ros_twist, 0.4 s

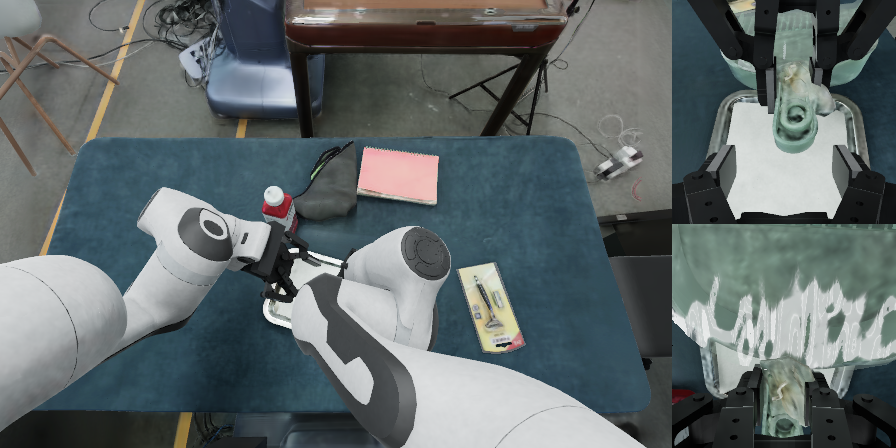R 407 -47 141, 9 32 -94, -97 24 -1, 22. L 429 10 139, -20 -72 -67, -97 25 1, 60. Camera 244 -38 860, 39 -1 -92, -2 -100 0

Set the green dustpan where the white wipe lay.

right_twist: {linear: {x: 0.003, y: 0.009, z: 0.001}, angular: {x: 0.00, y: 0.00, z: 0.00}}
right_gripper: {position: 0.000}
left_twist: {linear: {x: 0.000, y: 0.000, z: 0.000}, angular: {x: 0.00, y: 0.00, z: 0.00}}
left_gripper: {position: 0.060}
